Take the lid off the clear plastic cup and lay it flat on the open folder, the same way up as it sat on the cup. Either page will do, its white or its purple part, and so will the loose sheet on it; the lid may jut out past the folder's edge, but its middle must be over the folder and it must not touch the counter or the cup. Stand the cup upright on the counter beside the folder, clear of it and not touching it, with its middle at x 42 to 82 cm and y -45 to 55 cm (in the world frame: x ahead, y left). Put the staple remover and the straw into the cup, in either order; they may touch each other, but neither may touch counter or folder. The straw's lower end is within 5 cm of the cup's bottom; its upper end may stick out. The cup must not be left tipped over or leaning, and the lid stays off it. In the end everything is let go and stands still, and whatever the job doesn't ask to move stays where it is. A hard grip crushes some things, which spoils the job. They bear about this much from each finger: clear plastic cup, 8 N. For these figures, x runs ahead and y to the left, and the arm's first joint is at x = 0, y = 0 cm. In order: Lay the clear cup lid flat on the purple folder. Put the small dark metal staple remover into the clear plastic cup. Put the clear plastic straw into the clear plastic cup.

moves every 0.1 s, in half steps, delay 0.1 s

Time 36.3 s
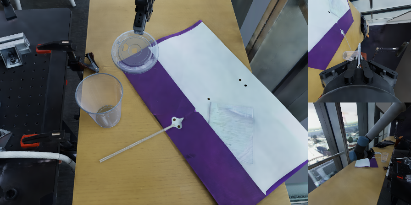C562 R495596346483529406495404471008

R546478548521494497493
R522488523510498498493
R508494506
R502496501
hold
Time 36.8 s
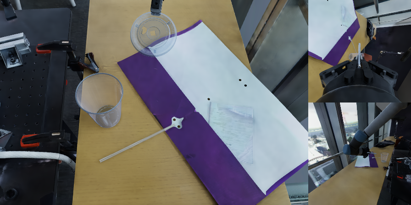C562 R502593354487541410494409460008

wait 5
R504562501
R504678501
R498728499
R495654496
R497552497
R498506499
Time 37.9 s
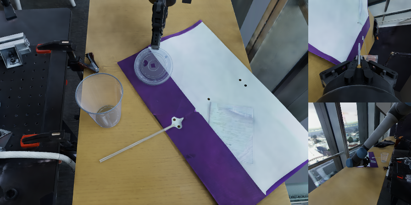C562 R503622354487541410494409459007

R498506499
R497506497
R497506497
R497504497
R498504499
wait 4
R498504499
R500510500
R500512500
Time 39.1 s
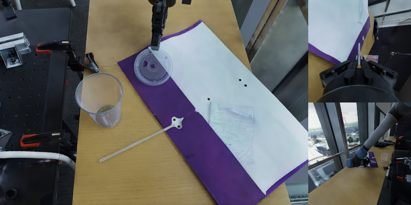C562 R502623354487541410494409460007

R500514500
R500508500
R500506500
R500502500500500500518
R502500501500500500518
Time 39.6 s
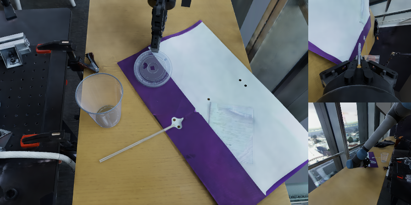C562 R502625354487541410494409460008

R502500501500500500518
R500500500500500500509
hold
hold
hold
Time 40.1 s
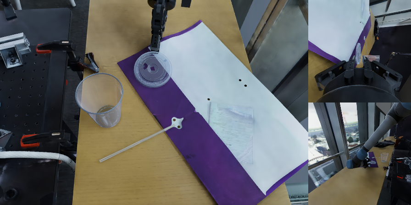C562 R502625354487541410494409460025

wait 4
R502496507
R503494515
R503492521
R502496517
R502496517
R502494517
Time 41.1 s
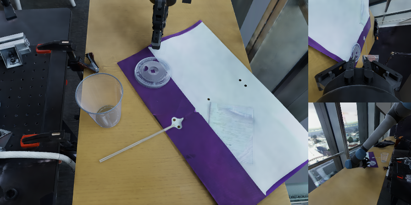C562 R503624357487541410494409460025

R502490517
R500490513
R501480508
R499470507
R501466506
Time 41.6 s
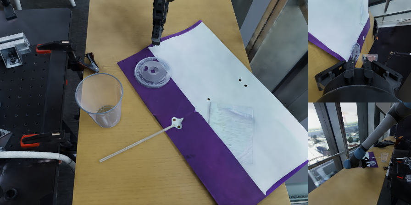C562 R503621359486540410495409460025

R501478506
R502488504
R502494504
R502494504
R502494504
R500496503
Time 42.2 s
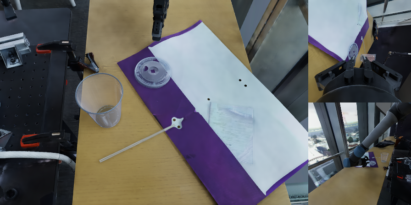C562 R503618359487541410495409460025

R500496503
hold
hold
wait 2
R495500493501502498500
R480502481510512498500
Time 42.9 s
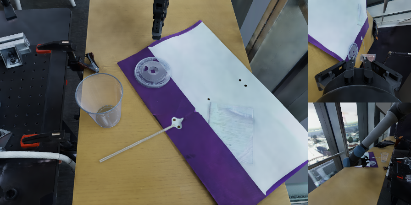C562 R503618360487541410494409460025

R458506460519526495500
R434508445532540493500
R416510438540548489500
R405512442550554487500
R400510454557558485500
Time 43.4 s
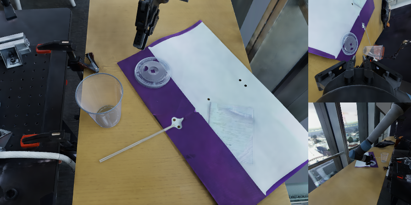C562 R490619351468560426477420445025

R401506470562558481500
R406498488564556475500
R415490502563552471500
R427480513561546470500
R438470522557540469500
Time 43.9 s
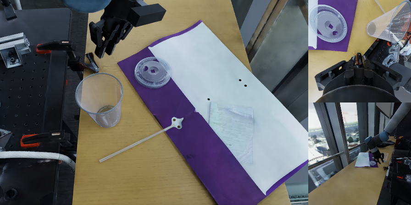C562 R469619347461590481438459433025

R451466525551532470500
R461464522541526472500
R472470518532518477500
R481480510520512485500
R492492504508504494500
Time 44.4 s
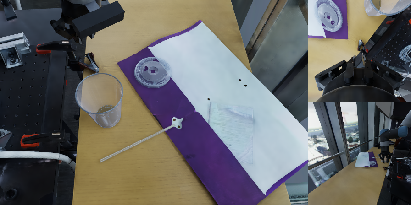C562 R459612352482596520419498441025

hold
R500502497
hold
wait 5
R501514498
R504526498500498500500
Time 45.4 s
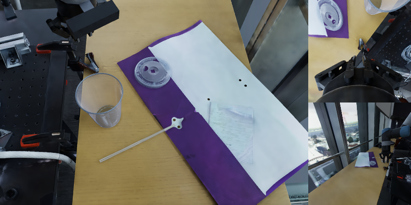C562 R459611353484596522419500442025

R504534498
R504532498500496500500
R504524498
R507524495
R508526494
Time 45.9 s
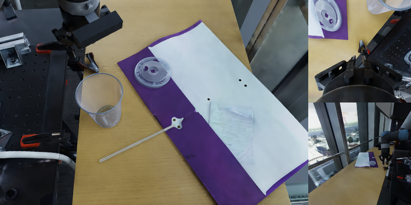C562 R460617352484596522420500440025

R508532491
R506526492
R504522495
R503520500
R502520501
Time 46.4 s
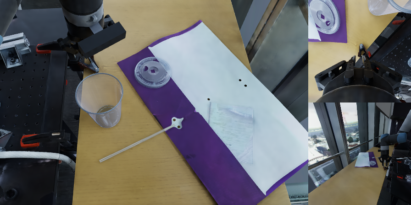C562 R461623351484596522420500440025

R500520503
R499518504
R498516506
R498512506
R499506504
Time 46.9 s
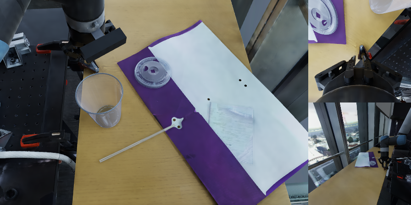C562 R461627351484596522420500440025

R497502503
hold
hold
R500500503500500500475
R502500501500500500475
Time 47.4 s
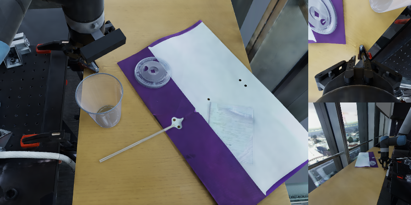C562 R460627351484596522420500440025

R502500501500500500476
R500500500500500500490
R499500502500500500495
R500500500500500500495
R500500500500500500495
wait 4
R500494500
R500488500
R500478500
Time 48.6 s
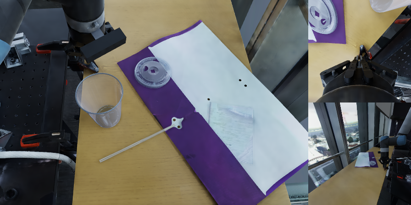C562 R460627352484596522420500440005

R500470500
R500464500
R500474500
R500486500
hold
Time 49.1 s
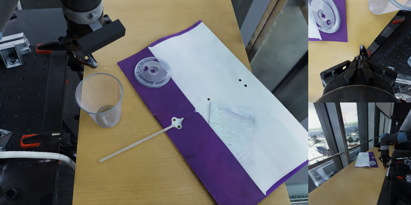C562 R460622352484596522420500440005

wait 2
R501496498
R505488494498508499495
R510478488494520498495
R517468480491532495495
R519460474491540492495
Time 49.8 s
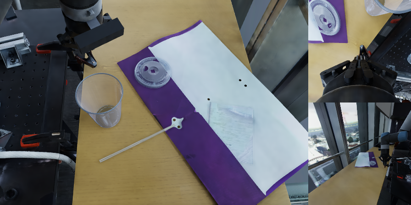C562 R461619351486597521416500446005

R521452468492548491495
R524444465490556490495
R523438462490560490495
R522436461492564488495
R519434458493564486495
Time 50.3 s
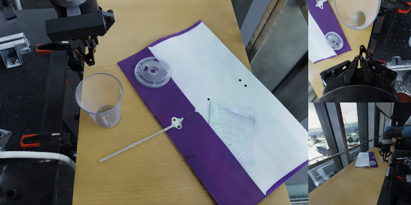C562 R466607344501599517401503484005

R517436457496564486495
R513436459497562485495
R511440462500560484495
R508446465500556484495
R507452469502548488495
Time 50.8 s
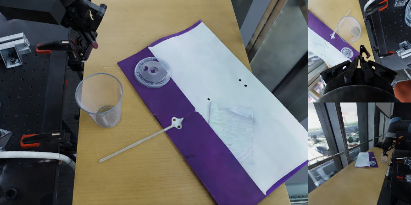C562 R469593335519598510406515532005

R506460474502540488495
R504470480502530491495
R501482486501518496495
R501492493501508498495
R501498496
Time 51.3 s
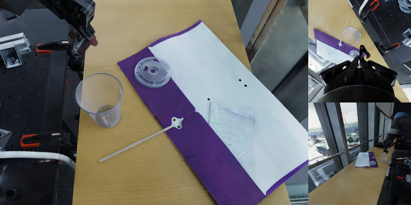C562 R470586331527596506418519554005

hold
hold
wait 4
R503504490
R509508479
R513510472
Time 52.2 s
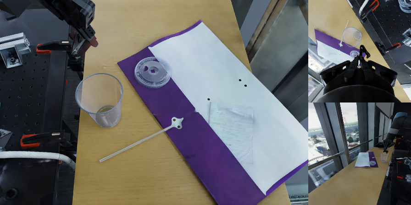C562 R470586330527596505419520555005

R514510470
R513510472
R514510470
R514510473
R514508473
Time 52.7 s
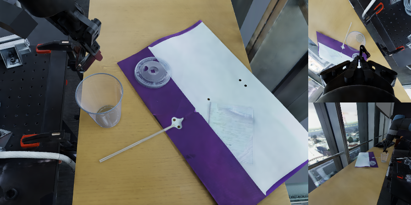C562 R473588323527596505419520555005

R513510475
R514510473
R516512472
R516510472
R512508476
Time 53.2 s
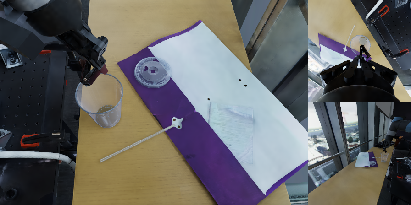C562 R476591317527596505419520555005

R511512480
R511518483
R509526486
R508530491
R504524495
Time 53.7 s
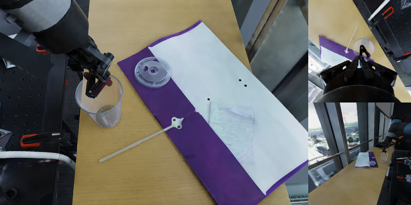C562 R478595313527596505419520555005

R503526500
R500526500
R500534500
R499532502
R500524503
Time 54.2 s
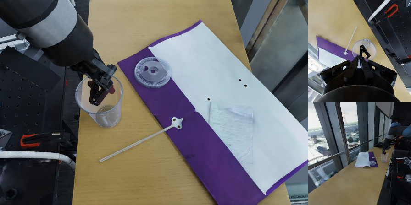C562 R478601312527596505419520555005

R499522504
R500522503
R499526504
R499524504
R497522503
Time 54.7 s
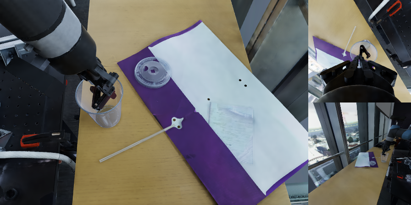C562 R478606312527596505419520555005

R500518503
R499516504
R500514503
R500514503
R500514503
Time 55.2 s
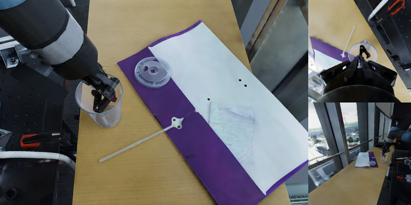C562 R478609312527596505419520555005

R500512503
R500510503
R500510503
R500510503
R500508503
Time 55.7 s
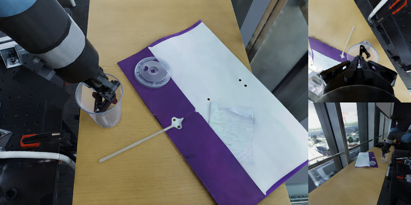C562 R478612312527596505419520555005

R500506503
R500506503
R500506503
R500506503
R500506503
